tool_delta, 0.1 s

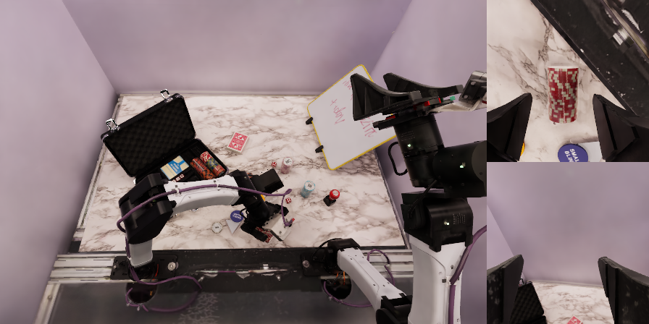R 244 308 358, -27 -42 86, 88 24 40, 83. L 92 823 237, 48 77 -42, -66 0 -75, 66. Camera 889, 2 86 51, 100 -2 0

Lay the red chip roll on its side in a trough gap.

R500500500 L480500524499500499499
